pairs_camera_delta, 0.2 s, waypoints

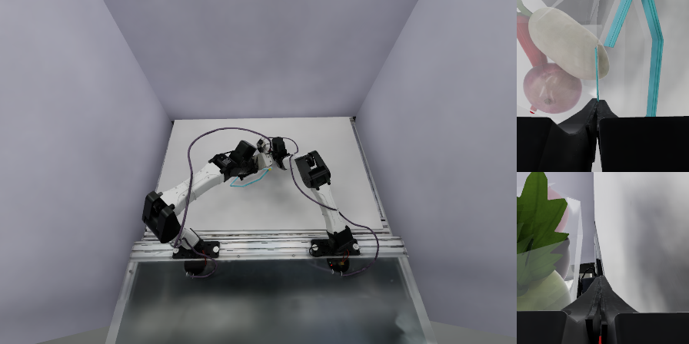R -56 -36 1067, -98 13 12, 17 47 87, 0. L -54 -9 899, 32 -3 95, 40 91 -11, 1. Camera 951, -2 -50 -87

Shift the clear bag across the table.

R: position x=+0 y=+4 z=+2 rotation rx=-0.5 ry=-0.2 rz=-0.5 | L: position x=+2 y=-1 z=+3 rotation rx=-0.6 ry=-0.1 rz=-0.1 grip=-1
